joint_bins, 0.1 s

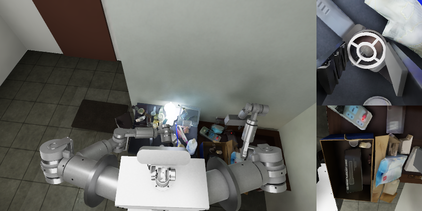R joints 121 -60 -71 -101 10 140 -7, 414 -530 221, -2 -1 -100, -1 -100 1, 96. L joints 37 106 9 -37 -57 64 -37, 394 -61 28, 11 -12 -99, -70 -71 0, 38. Camera -172 11 1486, 52 2 -86, 3 -100 0

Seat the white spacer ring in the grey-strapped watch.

128 128 128 128 128 128 128 255 126 127 136 127 120 125 127 93
